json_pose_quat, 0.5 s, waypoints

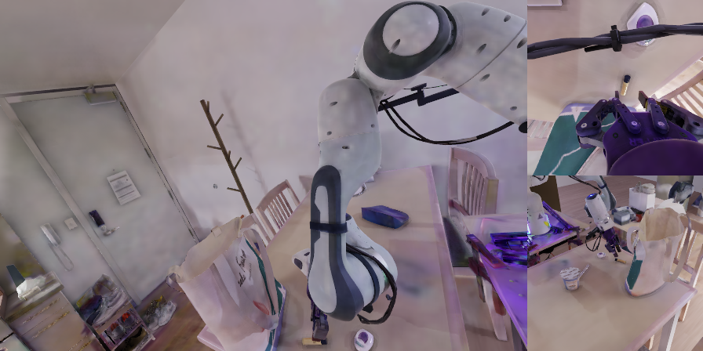R 540 169 60, 39 15 -91, -35 94 0, 48. Camera 258 523 617, 56 -80 -23, -81 -46 -37
{"arm": {"position": [0.540, 0.169, 0.060], "rotation": [0.210, -0.174, 0.961, 0.038], "gripper": 0.048}}

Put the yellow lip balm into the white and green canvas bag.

{"arm": {"position": [0.539, 0.170, 0.037], "rotation": [0.211, -0.139, 0.967, 0.031]}}
